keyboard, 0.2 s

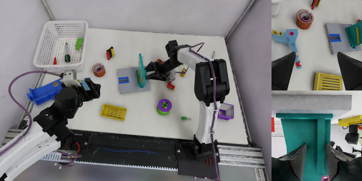R 63 744 480, -70 70 -10, 15 1 -99, 38. L -202 679 372, 17 32 93, 93 -35 -5, 85. Camera 829, 1 89 46, 100 -1 0

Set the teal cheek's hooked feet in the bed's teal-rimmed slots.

R> w1 z5
